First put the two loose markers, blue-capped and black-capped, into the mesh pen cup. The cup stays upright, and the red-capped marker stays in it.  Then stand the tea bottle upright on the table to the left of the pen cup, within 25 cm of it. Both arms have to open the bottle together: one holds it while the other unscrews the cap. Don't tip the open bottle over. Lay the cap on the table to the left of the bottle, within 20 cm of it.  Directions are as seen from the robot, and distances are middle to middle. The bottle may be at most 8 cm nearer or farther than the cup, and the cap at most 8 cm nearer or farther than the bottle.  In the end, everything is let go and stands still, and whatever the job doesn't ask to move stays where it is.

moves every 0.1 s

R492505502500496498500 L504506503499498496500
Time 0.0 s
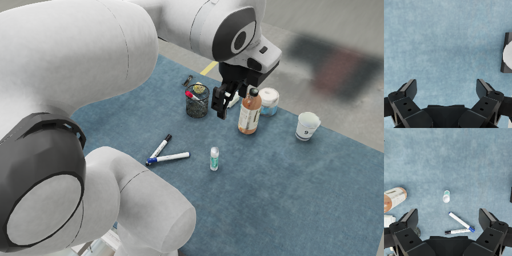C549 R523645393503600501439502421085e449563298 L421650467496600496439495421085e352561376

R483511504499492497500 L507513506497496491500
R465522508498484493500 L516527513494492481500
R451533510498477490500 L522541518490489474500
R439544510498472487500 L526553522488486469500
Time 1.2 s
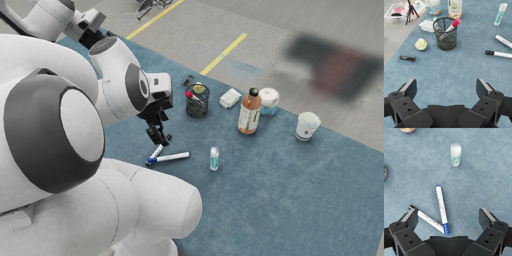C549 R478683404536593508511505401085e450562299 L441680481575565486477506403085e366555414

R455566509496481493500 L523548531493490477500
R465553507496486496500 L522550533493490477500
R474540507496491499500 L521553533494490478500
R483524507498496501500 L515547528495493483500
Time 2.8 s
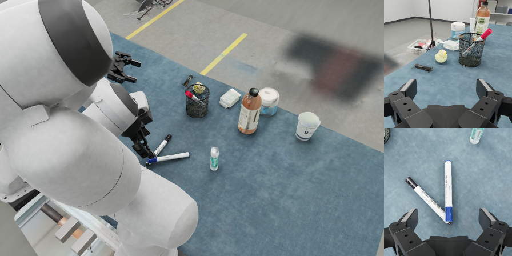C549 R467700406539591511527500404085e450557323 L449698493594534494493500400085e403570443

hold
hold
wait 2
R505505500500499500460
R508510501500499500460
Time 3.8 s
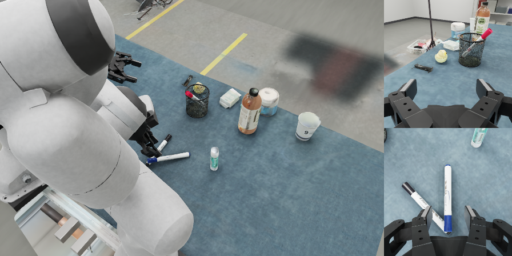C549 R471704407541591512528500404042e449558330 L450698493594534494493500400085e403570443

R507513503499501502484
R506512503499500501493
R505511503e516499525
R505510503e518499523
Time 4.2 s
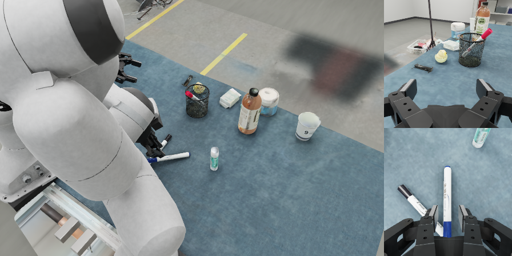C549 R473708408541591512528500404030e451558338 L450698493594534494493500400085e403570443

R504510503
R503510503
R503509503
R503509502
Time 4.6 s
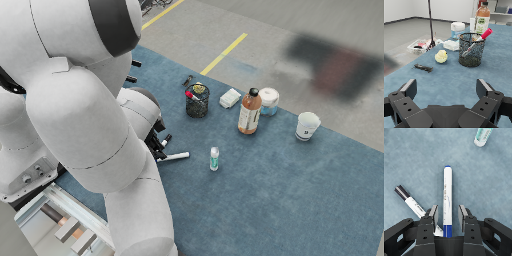C549 R474711408540591511528500404030e455558344 L450698493594534494493500400085e403570443

R502509502
R502509501e497504515
R503509501e488506513
R503510501
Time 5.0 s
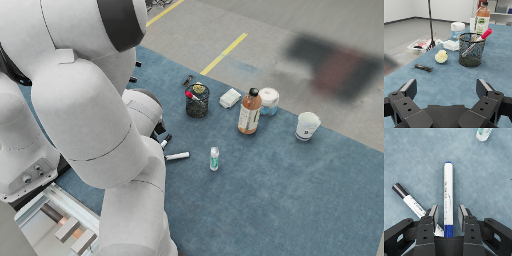C549 R474714408538592511528500404030e456559348 L450698493594534494493500400085e403570443

R505511501
R507512501
R509512501501501497500
R509513501501501496500
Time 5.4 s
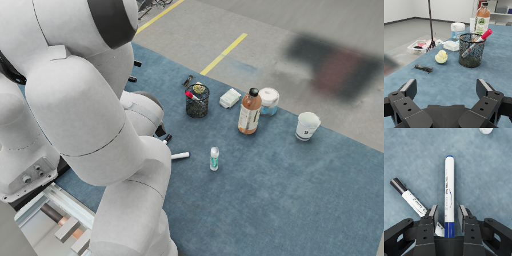C549 R473716408536593511529501404030e452560351 L450698493594534494493500400085e403570442

R510513501500501496500
R510513501500501496500e467516514
R510510502500502496500
R510507502501502496500
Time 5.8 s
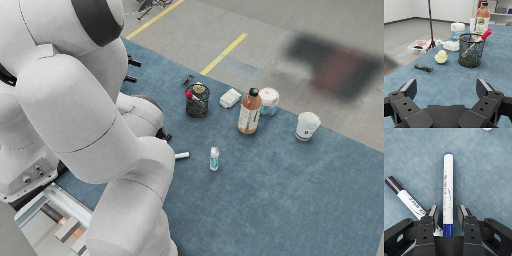C549 R473719408537592511528500404030e447563353 L450698492594534494493500400085e403570442

R509504503501501497500
R507503503500501497500
R507503502500501497500
R507503502500501497500
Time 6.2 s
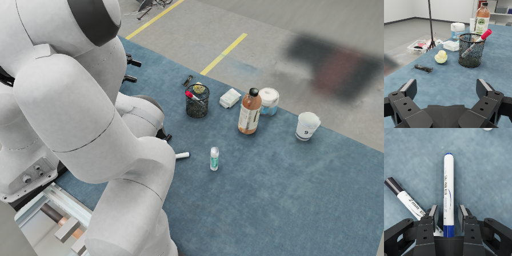C549 R474719408537592511528500404030e446563354 L450698492594534494493500400085e403570442

R507502501
R505502501
R503501501
hold
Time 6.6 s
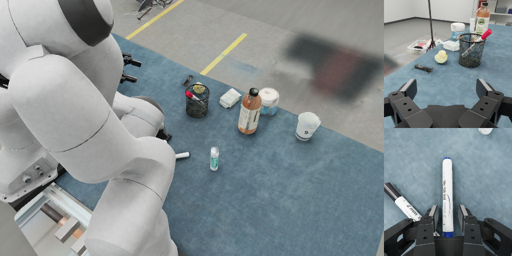C549 R475720408540591511527500404030e443565355 L450698492594534494493500400085e403570442

hold
hold
R498499500
R498499500
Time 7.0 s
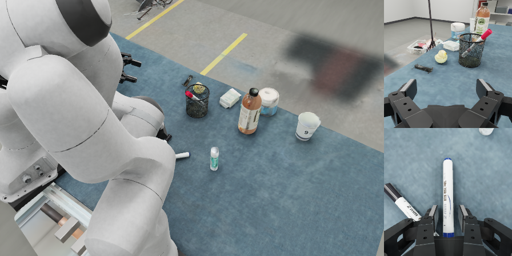C549 R476720409540591511527500404030e443565355 L450698492594534494493500400085e403570442

hold
R498499499
R498499499
hold
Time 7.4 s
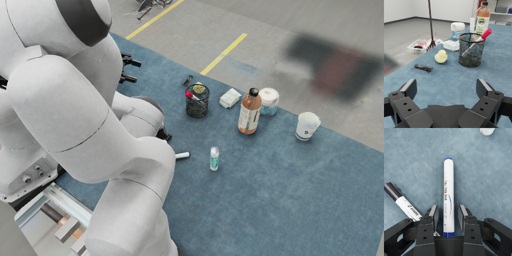C549 R475720409540591511528500404030e443565355 L450698492594534494493500400085e403570442

hold
hold
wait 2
R500499499500501501470
R501499499500501500470
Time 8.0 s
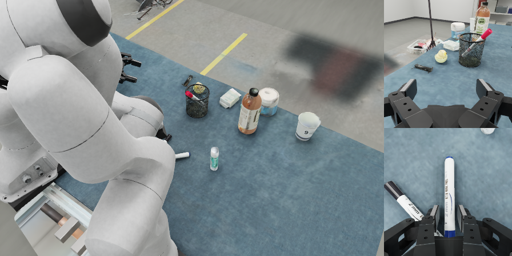C549 R475720409539591511528500404023e443565355 L450698492594534494493500400085e403570442

R502500498500500500472
R502500498500500500482
R501500498500500500486
R501501498500500500486
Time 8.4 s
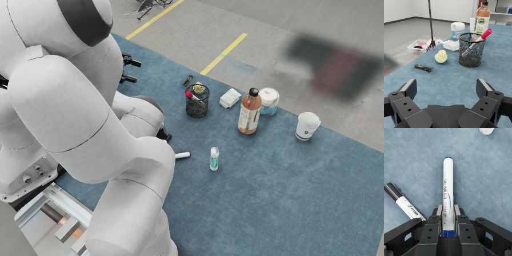C549 R475720409539591511527500404014e443564354 L450698492594534494493500400085e403570442

R500493499500500500486
R500486500
R499482500
R498481499
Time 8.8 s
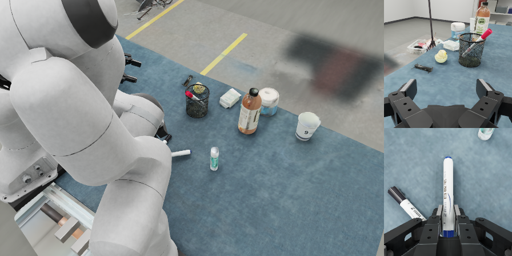C549 R476716409540591512527501404014e447562351 L450698492594534494493500400085e403570442

R498484498e562481486
R498487498e569484490
R498488500
R498488503500501502490
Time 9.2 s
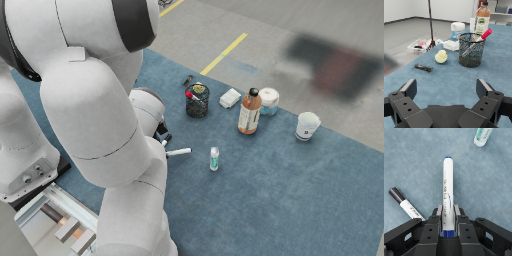C549 R476713407541591510529498404014e463558348 L450698492594534494493500400085e403570442

R496487507501502503490e598499493
R496486510502503504490
R498483513503503505490
R502479516503503504490
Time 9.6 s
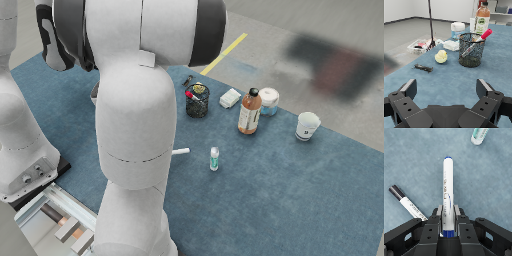C549 R475711407538592508527497404014e485558346 L450698492594534494493500400085e403570442

R505473523503504505490
R508467529503504507490
R512459539502506512490
R515454545501508516490
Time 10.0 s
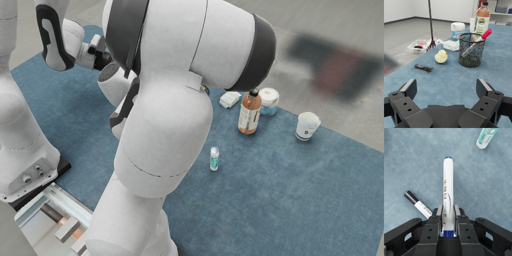C549 R476704413530595507524500403014e500561340 L450698492594534494493500400085e403570442

R518445554500511520490
R520439560499512523490
R521435564499513525490
R523434566498513527490
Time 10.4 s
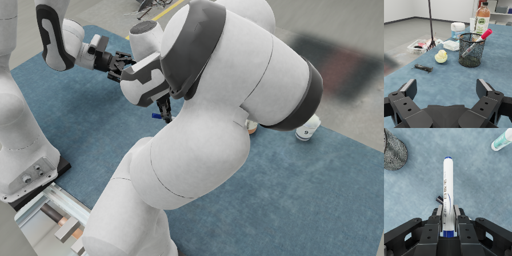C549 R480689429509600503512502401014e516568333 L450698492594534494493500400085e403570442

R523435564498513527490
R522437563498513527490
R518445555498511523490
R515452548497509519490
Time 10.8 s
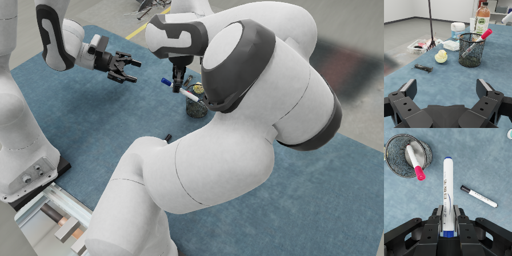C549 R486673446483598503498502400014e527576334 L450698492594534494493500400085e403570442

R511464535498506514490
R509473526498505509490
R508481516499503505490
R507487510499502502490
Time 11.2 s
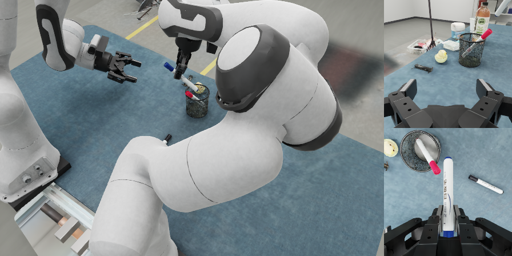C549 R487667453473596502494501400014e530580337 L450698492594534494493500400085e403570442

R508490506
R508491505
R509491505
R509490505
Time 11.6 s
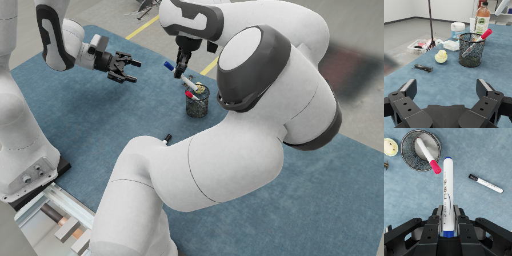C549 R487666453472596502494500400014e531581338 L450698492594534494493500400085e403570442

R508491504
R505494503
R502496501
hold
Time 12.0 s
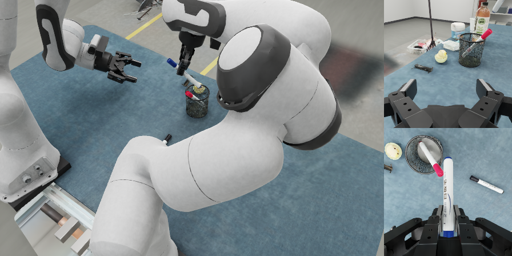C549 R489665455472596502493500400014e531581338 L450698492594534494493500400085e403570442

R498499499
R498500499
hold
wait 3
R502501505499498507490
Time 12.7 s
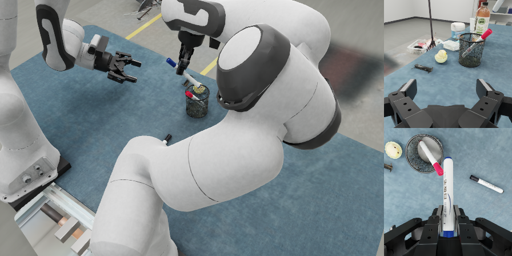C549 R489664455472596502494500400014e531581338 L450698492594534494493500400085e403570442

R503501511499495514490
R507501521498491525490
R509503531498488534490
R510504537498486540490
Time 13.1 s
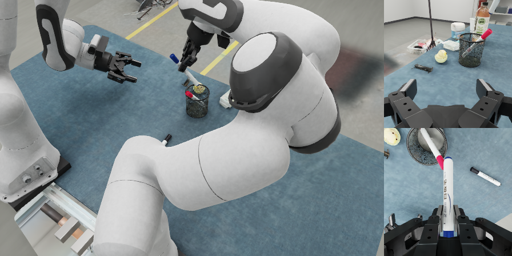C549 R491663458454589496503497400014e536589343 L450698492594534494493500400085e403570442

R509506540498485543490
R507513538498487539490
R506520535498489534490
R504528526499493523490
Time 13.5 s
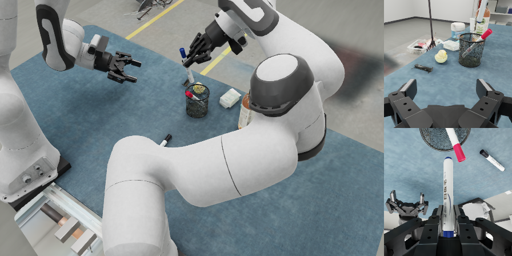C549 R493666466427567487517499401014e543608355 L450698492594534494493500400085e403570442

R504532519499496514490e500538529
R505534512500498507490e499524519
R507535508500499503490
R508541506
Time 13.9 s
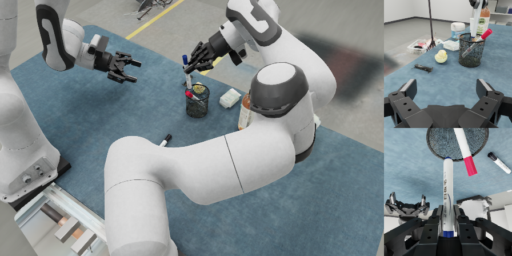C549 R494676469421560484520500402014e544618361 L450698492594534494493500400085e403570442

R509548505
R508549506
R508549508
R507544510
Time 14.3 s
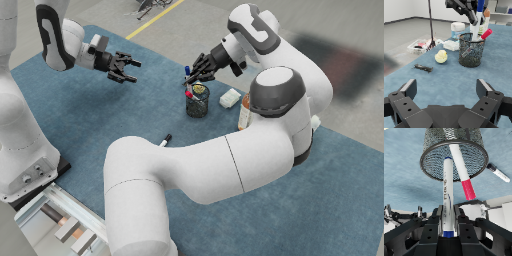C549 R495687468420557482521499402014e544622363 L450698492594534494493500400085e403570442

R507539511502502497490e497512510
R506529510502502497490e497506508
R506521510502502496490
R505514509502502496516
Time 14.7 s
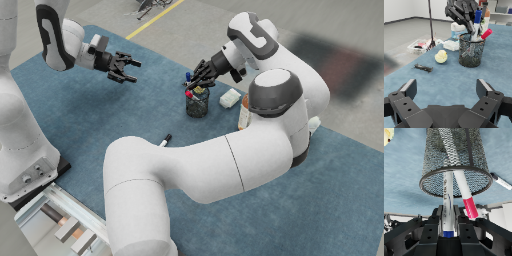C549 R495692469420557482521499402014e544625364 L450698492594534494493500400085e403570442

R505511509502502497516
R505511508502502497516
R505511508502502497509
R504510506501501497500
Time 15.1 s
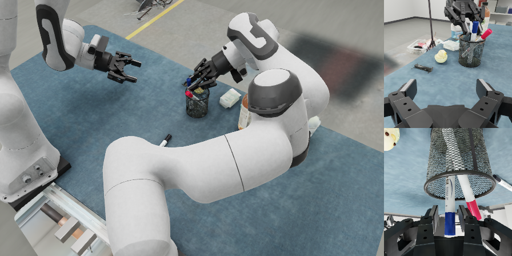C549 R496694470420558484519500402030e543625364 L450698492594534494493500400085e403570442

R503508503
R502505502
R502502501
R502501500
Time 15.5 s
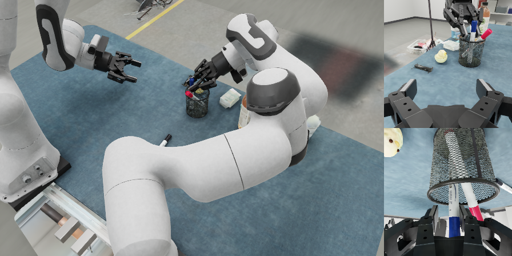C549 R496695471421559485519500402030e543625365 L450698492594534494493500400085e403570442

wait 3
R500499498
R500499498
R500499498
R500499498
R500499498
R506490499
R512481501
R521465502
